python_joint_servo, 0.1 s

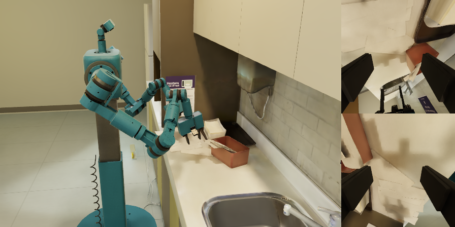R joints 145 -83 33 98 45 -104 -35, 483 -186 137, 23 17 -96, -94 -21 -27, 64. L joints 52 103 -41 -97 -15 94 -153, 472 30 152, 43 -43 -79, 90 14 41, 61. Camera 125 -1769 884, 13 93 -34, 99 -14 0
right.servo_j([2.530, -1.454, 0.579, 1.707, 0.780, -1.811, -0.619])
right.gripper.move(0.064)
left.servo_j([0.900, 1.798, -0.714, -1.700, -0.268, 1.635, -2.669])
left.gripper.move(0.061)

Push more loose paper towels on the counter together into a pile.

right.servo_j([2.530, -1.490, 0.579, 1.663, 0.776, -1.824, -0.616])
left.servo_j([0.889, 1.827, -0.740, -1.699, -0.259, 1.725, -2.664])
